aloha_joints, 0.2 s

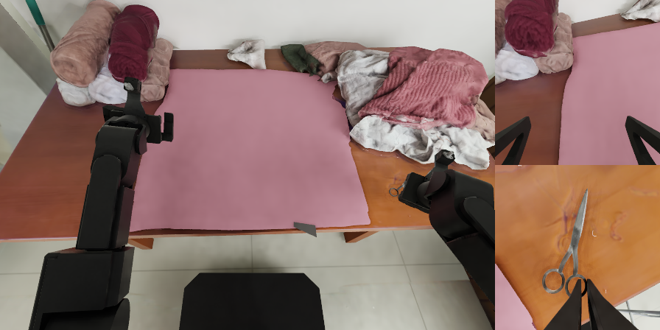R joints 5 37 13 -105 -34 -47 71, 429 -387 44, 29 -16 -94, -47 -88 1, 6. L joints 8 -11 1 99 1 -2 -47, 611 278 143, 86 10 -51, 0 -98 -18, 99. Torso joints 20. Base. Camera 219 26 567, 51 0 -86, 0 -100 1
[0.137, -0.187, 0.016, 1.719, 0.010, -0.036, -0.827, 0.99, 0.094, 0.651, 0.224, -1.841, -0.597, -0.825, 1.236, 0.06, 0.020, 0.000, 0.000, 0.000]

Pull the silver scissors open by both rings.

[0.137, -0.187, 0.016, 1.719, 0.010, -0.036, -0.827, 0.99, 0.114, 0.719, 0.195, -1.913, -0.648, -0.735, 1.243, 0.00, 0.020, 0.000, 0.000, 0.000]
